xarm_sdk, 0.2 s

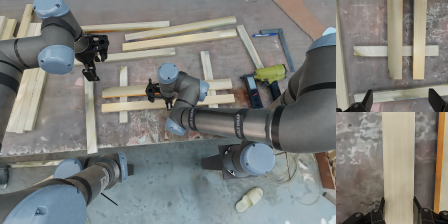R 318 -42 37, 0 0 -100, 100 0 0, 45. L 406 248 251, 0 0 -100, -100 0 0, 87. Camera -3 -24 895, 30 -1 -95, -8 -100 -1
right.set_servo_cartesian([318.4, -42.0, 36.9, 179.8, 0.2, 89.8])
right.set_gripper_position(432)
left.set_servo_cartesian([406.5, 248.4, 251.4, 179.9, 0.3, -89.9])
left.set_gripper_position(845)

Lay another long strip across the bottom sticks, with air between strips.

right.set_servo_cartesian([318.6, -43.2, 37.2, 179.8, 0.2, 89.8])
right.set_gripper_position(592)
left.set_servo_cartesian([406.6, 248.3, 251.6, 179.9, 0.3, -89.9])
left.set_gripper_position(850)
